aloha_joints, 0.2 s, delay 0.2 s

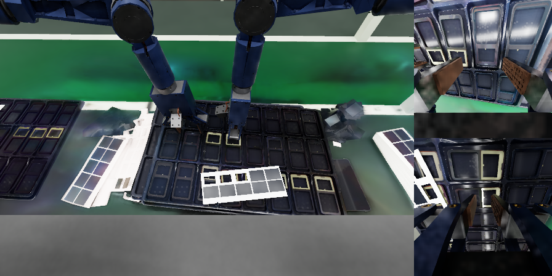R joints -164 -71 80 -72 81 -7, 341 -68 85, 0 0 -100, 99 -12 0, 25. L joints -13 61 -89 75 -67 -69, 364 56 79, 6 -20 -98, 12 97 -19, 63. Torso joints 72. Base. Head 0 57. Camera 22 2 559, 55 1 -84, 0 -100 -1
[-0.222, 1.068, -1.558, 1.305, -1.178, -1.197, 0.84, -2.863, -1.235, 1.402, -1.249, 1.410, -0.117, 0.33, 0.072, 0.000, 0.000, 0.000, 0.000, 1.000]

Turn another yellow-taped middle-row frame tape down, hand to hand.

[-0.163, 0.871, -1.652, 1.169, -1.050, -1.039, 0.87, -2.858, -1.305, 1.333, -1.249, 1.410, -0.116, 0.35, 0.072, 0.000, 0.000, 0.000, 0.000, 0.998]
